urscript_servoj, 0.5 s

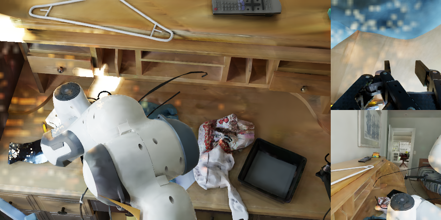R joints 28 27 15 -120 -13 146 -70, 417 400 48, 0 0 -100, -84 -55 0, 39. Camera -188 -26 1352, 54 14 -83, 26 -97 0
servoj([0.4905, 0.4727, 0.2617, -2.0994, -0.2205, 2.5424, -1.2215])
rq_move(135)

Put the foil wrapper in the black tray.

servoj([0.4376, 0.5263, 0.2356, -2.1189, -0.2448, 2.6109, -1.2993])
rq_move(138)
